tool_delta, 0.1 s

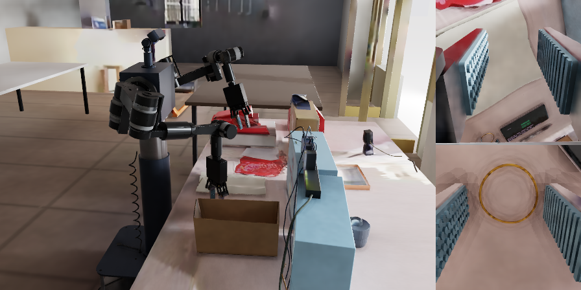R -5 829 1541, 0 100 1, 63 1 -78, 49. L 131 583 1880, 29 94 -18, 85 -34 -40, 33. Camera 852, 0 34 94, 100 0 0

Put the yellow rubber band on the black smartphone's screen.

R500500502500500500503 L497500502500500501501
